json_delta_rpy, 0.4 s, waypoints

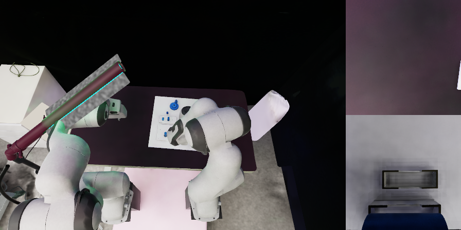R 348 -151 56, -1 0 -100, -99 10 0, 57. L 331 256 299, 0 -2 -100, 1 -100 2, 78. Camera -139 -40 1236, 46 -3 -89, -3 -100 2

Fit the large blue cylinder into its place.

{"right": {"position": {"x": 1.1, "y": 0.0, "z": -4.1}, "rotation": {"roll": 0.1, "pitch": 0.0, "yaw": 0.1}, "grip": 0.22}}
